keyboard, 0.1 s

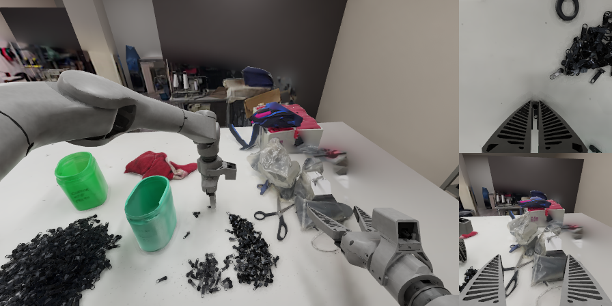R 281 415 336, -2 36 93, 100 1 1, 119. L -71 609 529, 0 100 1, 5 1 -100, 10. Base. Camera 628, 0 55 83, 100 1 0

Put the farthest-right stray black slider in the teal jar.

R> x1 L> r8 s1 x5
